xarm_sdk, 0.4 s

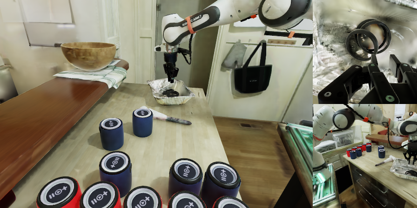R 713 -278 115, -7 -8 -99, -79 61 1, 23. Camera 372 624 440, 38 -80 -45, -89 -45 4
arm.set_servo_cartesian([712.8, -277.9, 114.5, 179.7, -6.0, -127.4])
arm.set_gripper_position(228)

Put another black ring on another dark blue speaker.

arm.set_servo_cartesian([716.6, -276.6, 72.7, 179.5, -3.6, -137.9])
arm.set_gripper_position(222)
